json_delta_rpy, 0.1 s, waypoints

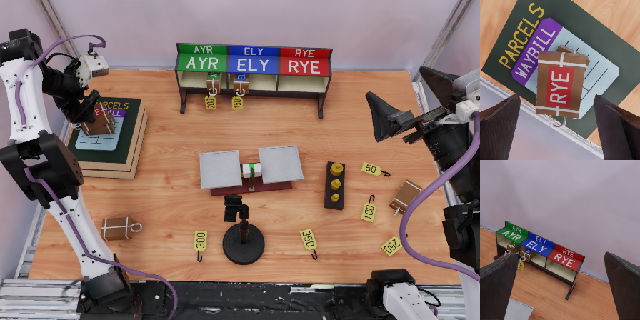R 238 -226 515, 87 43 25, 39 -90 18, 91. L 434 422 201, 35 -42 -84, -84 -53 -9, 74. Camera -164 16 965, 50 1 -86, 2 -100 0

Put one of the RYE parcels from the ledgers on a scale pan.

{"right": {"position": {"x": -0.1, "y": 0.0, "z": 0.1}}, "left": {"position": {"x": 0.4, "y": -3.1, "z": -15.7}, "rotation": {"roll": -0.9, "pitch": 2.9, "yaw": 0.0}, "grip": 0.81}}
